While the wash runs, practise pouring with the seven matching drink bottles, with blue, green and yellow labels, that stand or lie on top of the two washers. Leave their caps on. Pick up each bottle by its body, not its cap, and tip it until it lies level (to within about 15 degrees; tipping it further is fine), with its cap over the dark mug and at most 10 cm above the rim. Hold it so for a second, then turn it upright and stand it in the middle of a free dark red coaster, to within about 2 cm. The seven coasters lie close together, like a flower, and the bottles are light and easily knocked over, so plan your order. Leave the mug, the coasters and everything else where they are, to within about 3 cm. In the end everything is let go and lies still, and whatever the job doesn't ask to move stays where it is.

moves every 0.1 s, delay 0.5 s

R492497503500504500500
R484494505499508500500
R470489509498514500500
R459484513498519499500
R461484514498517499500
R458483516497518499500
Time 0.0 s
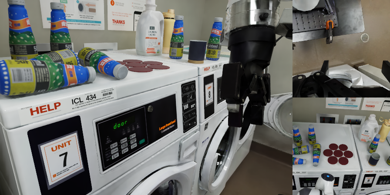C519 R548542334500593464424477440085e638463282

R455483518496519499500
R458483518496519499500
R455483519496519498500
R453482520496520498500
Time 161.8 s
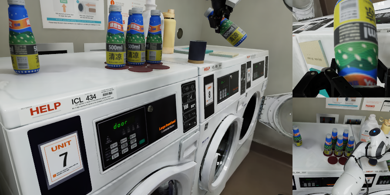C519 R586496496541577550437563454061e583473348

R498505494493501482490
R498505494493501482490
R496506495493500484490
R497506497493499487490
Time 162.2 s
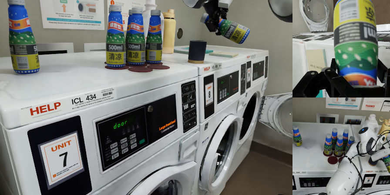C519 R585497491559568544453573451061e577475348

R499505498493499491490
R501504499494499494490
R502503499494498497490
R502503499494497498490
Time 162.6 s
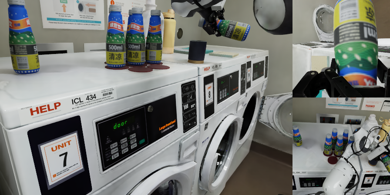C519 R584498489571558540464579450061e572479349

R502504499494497499490
R502505499494497499490
R502505499495498500490
R501505500497499501490
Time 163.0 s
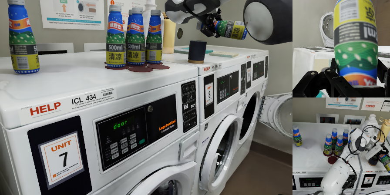C519 R582498489577551538471581450061e569483351

R501505500
R500505500
R500505500
R499504500
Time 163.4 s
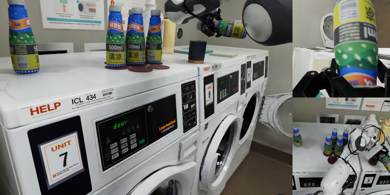C519 R583498489578551538473581447061e569483351

R499504500
R499502500
hold
hold
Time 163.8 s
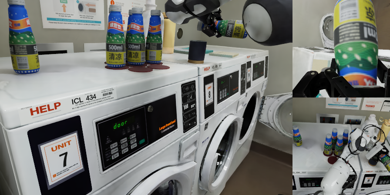C519 R583498489578551537474580446061e569483351

hold
hold
R494499495502500504490
R487498489504500507490
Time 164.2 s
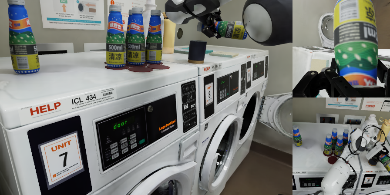C519 R583499489577552537473579445061e569483351

R476498480507500513490
R466498472509501518490
R470500474508500516490
R468501472509501518490
R468504471510501519490
R472506475508501518490
R469507472509502519490
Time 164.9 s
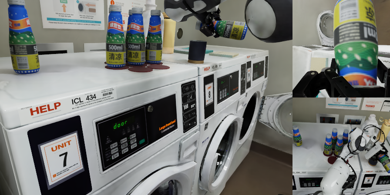C519 R580498487574555538468579448061e570481349

R467507471509502520490
R470507474509502518490
R468507472509502518490
R466507472510503519490
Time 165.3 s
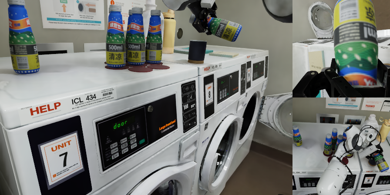C519 R570496480565563543455577455061e571474341

R471507475509503516490
R469506474509503517490
R467506473510503517490
R470505476510503515490
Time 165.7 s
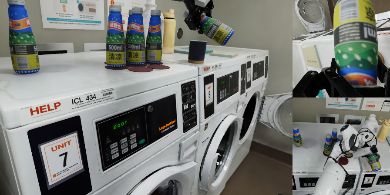C519 R560496473555569547441572463061e575468334

R468505475510503516490
R465506474510503517490
R469506477510503516490
R467507476510504516490
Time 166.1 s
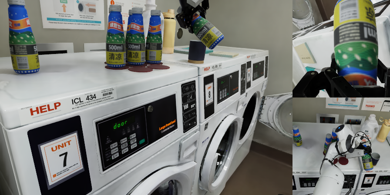C519 R550497466544574551429563470061e580464328

R465507475510504517490
R467507477510504516490
R464507477510504516490
R463507477510504516490
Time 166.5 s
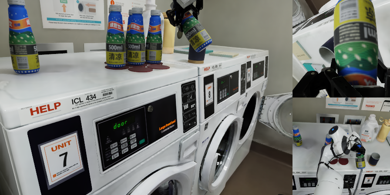C519 R539496460534575557418554479061e586461324

R466507479510504515490
R464508479510504515490
R462508479510505516490
R464508480510504515490
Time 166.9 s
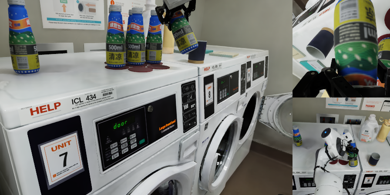C519 R528497453525574563410541487061e590458321

R463508480510505515490
R463509481510505516490
R470508485509504513490
R473511488508503511490
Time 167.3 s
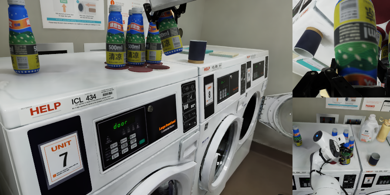C519 R516497447516571569404528494061e593458319

R477512490507503510490
R482512493506503508490
R487514496505502506490
R491516498504501503490
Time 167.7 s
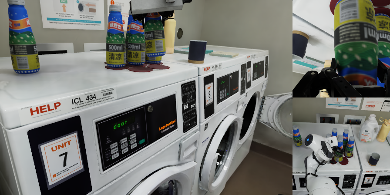C519 R504498441509566575401513501061e593457318

R495518501503501502490
R497518502
R498515502
R499514503
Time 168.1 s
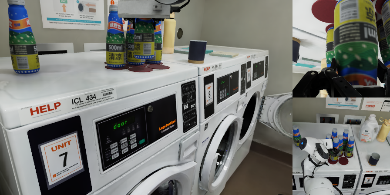C519 R497499437505563578400502504061e592457317

R499513503
R499513503
R499514503
R499513504
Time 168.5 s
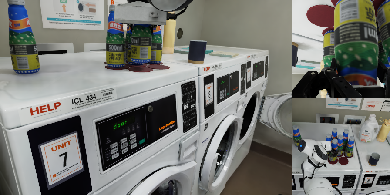C519 R495502436504562579400500505061e592457317

R500512504
R500511504
R500510505
R500509505
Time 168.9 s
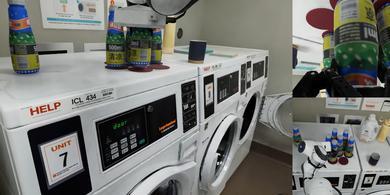C519 R495504436504562579400500505061e591457317

R500508505
R500507505
R500507505
R500507504
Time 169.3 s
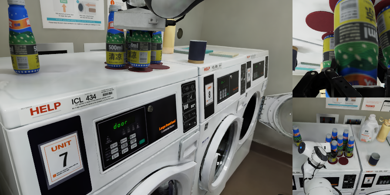C519 R495506436504562579400500505061e591458317

R500505503
R499502501
hold
R499498498
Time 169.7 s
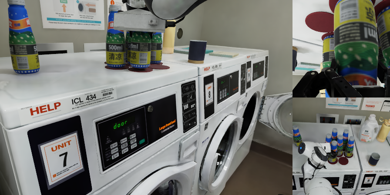C519 R495507436504561579400500505061e591458317

R500498499
hold
hold
hold
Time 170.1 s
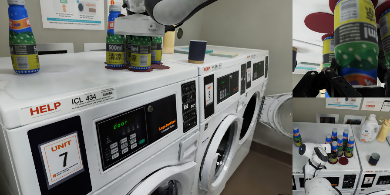C519 R495509437504560580400500505061e590458318

hold
hold
R500498499500500500524
R500499499500500500524
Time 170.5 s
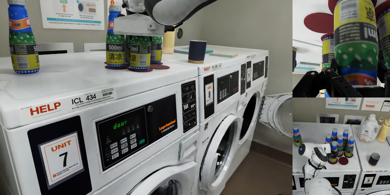C519 R495509437504560580400500505061e590458317

R500499499500500500524
R500499499500500500518
R501499500500500500510
hold
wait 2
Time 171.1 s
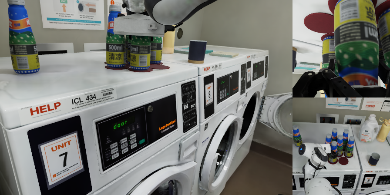C519 R495508437504560580400500505071e590458317

hold
hold
hold
hold
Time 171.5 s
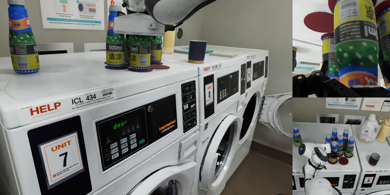C519 R495508437504560580400499505085e591458317

hold
R499500492
R498499484
R492498473500499499500
R487497464499498500500
R479498461499496500500
R473499461499495500500
R478501471499496500500
R474502475499495500500
R470501477499494500500
R463501477499493500500
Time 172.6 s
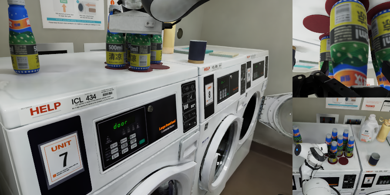C519 R492506431503559580400500503085e591457316

R469501483499495500500
R463501485500494500500
R458502486500493500500
R450502485499491500500
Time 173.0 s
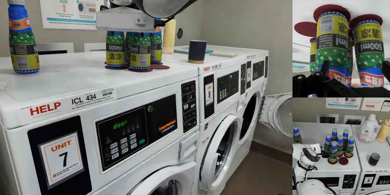C519 R484506422498560580400500497085e591457315

R459503489499493499500
R457502489499492499500
R454502489500491499500
R449502486500490499500
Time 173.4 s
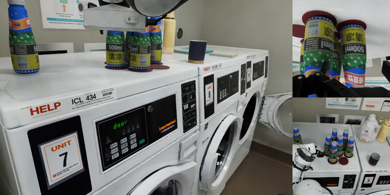C519 R476505415493559580400500492085e589458314

R458502490500492499500
R456503490500492499500
R453502489500491499500
R448502487500490499500
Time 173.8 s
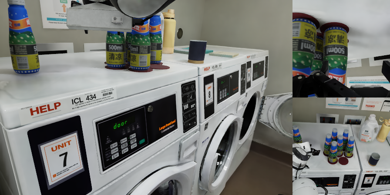C519 R465505411488559580401499485085e584459313

R458502491500492499500
R456503491500492499500
R453503491500491499500
R448503489500490500500
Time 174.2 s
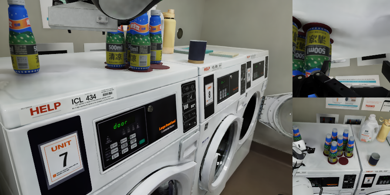C519 R455505406481558579403500477085e578461312

R457503493500492500500
R456504494500492500500
R456504495500491499500
R456503494500491499500
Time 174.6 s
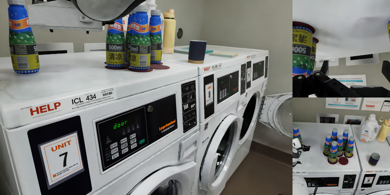C519 R444505401476558578405500470085e573463311

R462503497500493500500
R466504498500494500500
R470504499500494500500
R472504499500494500500
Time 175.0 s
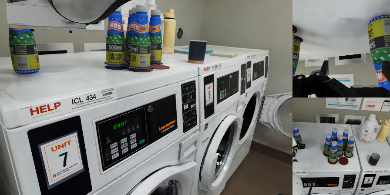C519 R434505396470557576407500463085e567467311

R475504500500494500500
R477504501500495500500
R480504502499496500500
R481504502499496500500
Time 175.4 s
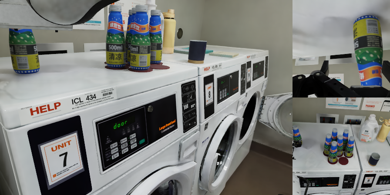C519 R426505394466557575409500458085e562470311

R481504501499496500500
R481505501499496500500
R483505501499496500500
R485505503499497500500
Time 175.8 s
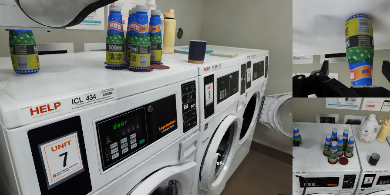C519 R421505392463556574411500455085e559472311

R487505504499497500500
R489505504
R490505504
R490505503
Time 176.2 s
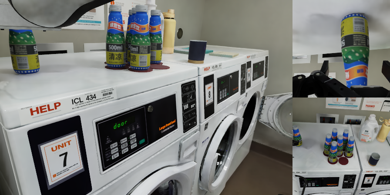C519 R419504391462556574411500454085e558473311

R492504504
R494503503
R496501501
hold
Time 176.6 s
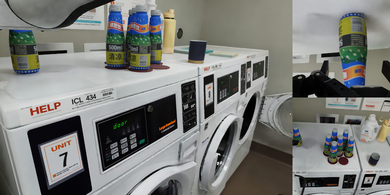C519 R418505391461555574412500453085e557474311

R500499498
R501499499
R502500499
R502500500
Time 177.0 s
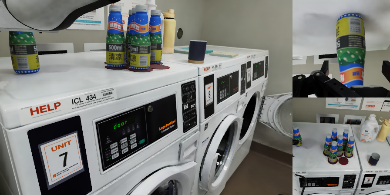C519 R416506392460556572413500451085e556475312

R502500500
R498503507
R494506515
R487510526
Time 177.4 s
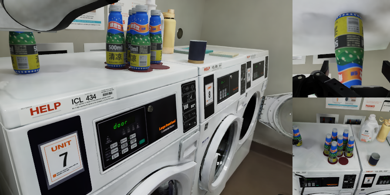C519 R415506392459556572413500451085e555476313

R480514535
R477514537
R475513535
R477510528
R479506521
R483503514
R486500510
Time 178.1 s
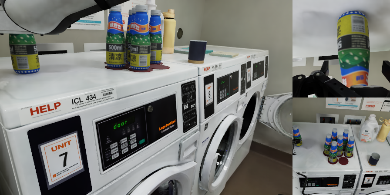C519 R413508399460557572412500452085e552479315

R490499506
R494498503
R496499501
R498499500
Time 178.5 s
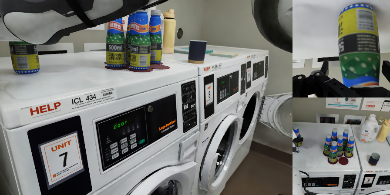C519 R409512407460557572413500452085e546487321

hold
hold
hold
hold
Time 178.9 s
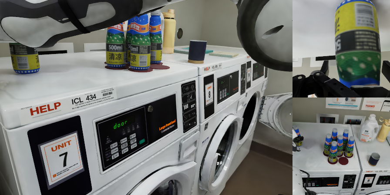C519 R406513409459556572413499451085e544491323

hold
hold
R500500500500500499460
R500500500500500499460
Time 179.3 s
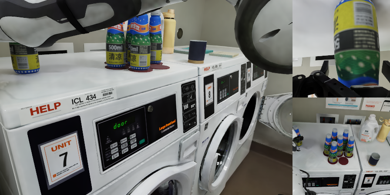C519 R406512409459556572413499451085e543492323

R500500499500499500460
R500500499500499500460
R500500500500500500460
R500500500500500500460
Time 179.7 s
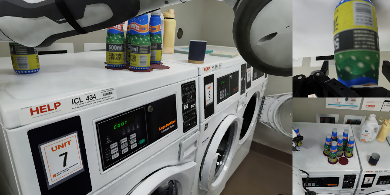C519 R406512409460556572413500451084e543493323

R500500500500500500460
R500500500500500500460
hold
hold
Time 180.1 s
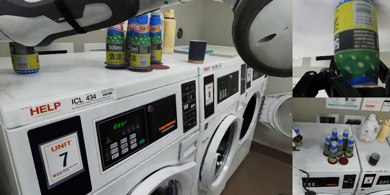C519 R406512409460557572413500451063e543493323

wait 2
R500495500
R500489500
R500479500
R501470500
R500475500
R499483500
R498493501
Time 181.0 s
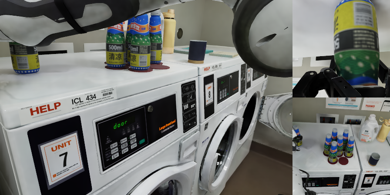C519 R406512409460557572413500451063e543493323

R498499501
hold
hold
R500497500
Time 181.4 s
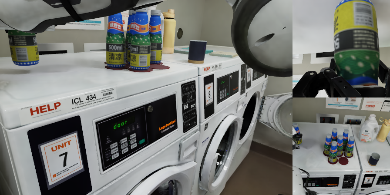C519 R406505409460557572413500451063e543493324

R500497500
R500498500
hold
hold
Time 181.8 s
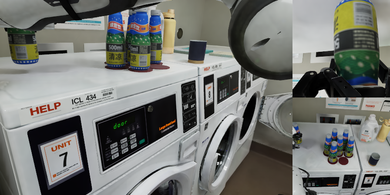C519 R406505409460557572413500451063e542494324

hold
hold
hold
hold
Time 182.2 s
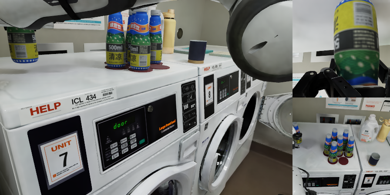C519 R406504409460557572413500451063e542495324

hold
R508492504497499502490
R516485508494499503490
R531472516489499506490
R543461520484499509490
R554454521481498511490
R561452519479498512490
R564454515479497512490
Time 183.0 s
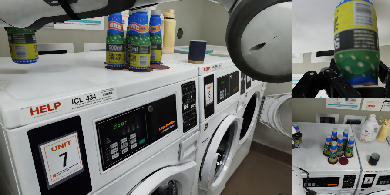C519 R406504410460557572413499452063e543494325

R564457511479497512490
R564462509479498512490
R565465509479498512490
R560473506481499510490
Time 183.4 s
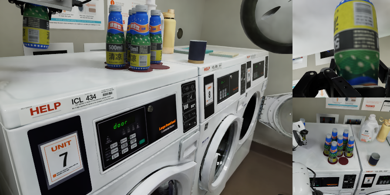C519 R416493419455562564413485453063e549487329

R554479504483499508490
R548485502485499507490
R535493498489499505490
R535495500489500505490
